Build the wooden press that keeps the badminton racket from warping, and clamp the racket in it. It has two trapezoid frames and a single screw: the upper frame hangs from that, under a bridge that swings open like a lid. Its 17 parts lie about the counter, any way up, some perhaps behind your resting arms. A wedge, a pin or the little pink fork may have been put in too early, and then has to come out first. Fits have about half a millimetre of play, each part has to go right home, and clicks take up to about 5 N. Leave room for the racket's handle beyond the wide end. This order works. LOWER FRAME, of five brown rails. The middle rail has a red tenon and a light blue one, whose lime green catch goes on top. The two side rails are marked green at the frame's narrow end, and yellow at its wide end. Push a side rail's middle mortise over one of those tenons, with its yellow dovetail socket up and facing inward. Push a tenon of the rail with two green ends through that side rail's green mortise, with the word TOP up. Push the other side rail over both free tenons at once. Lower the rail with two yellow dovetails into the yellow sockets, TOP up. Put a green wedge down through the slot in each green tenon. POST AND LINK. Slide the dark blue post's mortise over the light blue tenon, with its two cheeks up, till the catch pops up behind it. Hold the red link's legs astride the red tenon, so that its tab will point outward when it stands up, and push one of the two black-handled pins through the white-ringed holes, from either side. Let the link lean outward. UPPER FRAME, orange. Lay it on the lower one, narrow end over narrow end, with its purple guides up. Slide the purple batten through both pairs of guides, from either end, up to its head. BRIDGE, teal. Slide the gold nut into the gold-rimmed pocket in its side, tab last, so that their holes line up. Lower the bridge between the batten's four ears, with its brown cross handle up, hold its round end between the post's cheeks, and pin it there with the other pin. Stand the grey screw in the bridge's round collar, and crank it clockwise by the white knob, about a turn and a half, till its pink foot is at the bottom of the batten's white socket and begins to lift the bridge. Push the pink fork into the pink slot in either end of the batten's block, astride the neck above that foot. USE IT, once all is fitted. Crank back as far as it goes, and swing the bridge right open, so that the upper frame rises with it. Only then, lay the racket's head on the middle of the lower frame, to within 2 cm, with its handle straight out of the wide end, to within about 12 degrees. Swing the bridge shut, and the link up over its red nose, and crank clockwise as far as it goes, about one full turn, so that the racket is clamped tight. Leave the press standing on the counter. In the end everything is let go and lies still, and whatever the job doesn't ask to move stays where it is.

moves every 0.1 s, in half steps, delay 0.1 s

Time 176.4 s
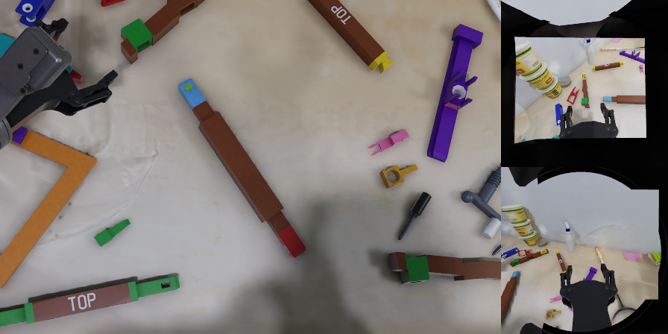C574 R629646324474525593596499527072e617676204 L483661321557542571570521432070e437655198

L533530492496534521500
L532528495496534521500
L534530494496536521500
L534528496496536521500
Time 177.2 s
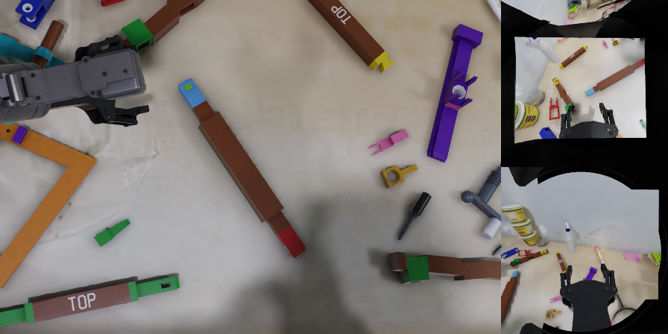C574 R629646324474525593596499527072e617676204 L497673318569563535520530407066e430643218

L536524496498534518500e507476564
L532526497496536521500
L534526496496536521500
L538522498498534518500e523486566
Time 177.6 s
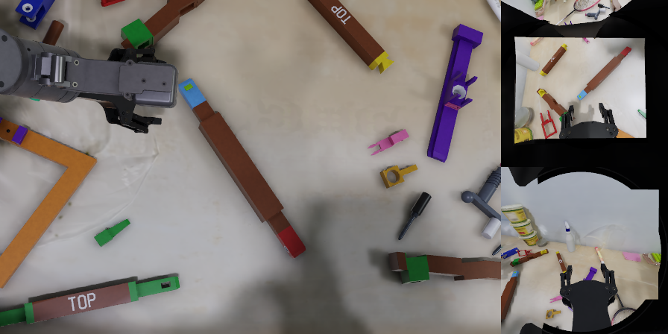C574 R629646324474525593596499527072e617676204 L504679316566574516492528404064e433640230

L538522496498534518500e515464565
L532526495496536521495
L532526495496536521495
L532526497498534520495
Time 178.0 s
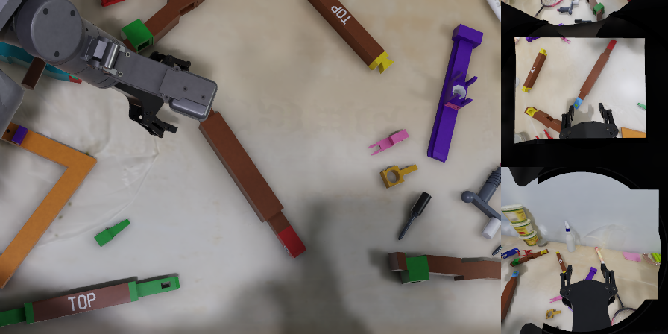C574 R629646324474525593596499527072e617676204 L511684314557582499465523409061e437635243

L532526497498534522500
L532526495496536523500e542434570
L530526497498536522500
L524524499498532520500
